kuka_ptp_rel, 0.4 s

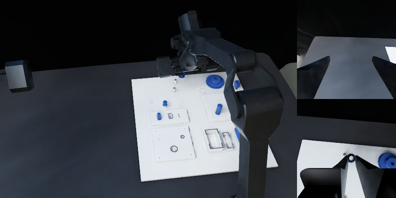R joints 3 118 93 -35 0 0, 508 -222 80, 49 3 -87, 5 -100 0, 12. L joints 0 70 74 -44 0 0, 352 254 275, 76 1 -65, 2 -100 0, 86. Camera -117 -21 701, 64 -9 -76, -15 -99 -1

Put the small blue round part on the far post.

R: PTP_REL {A1 1.27, A2 2.87, A3 0.71, A4 1.72, A5 -0.23, A6 0.12}
R: GRIP(7.6)
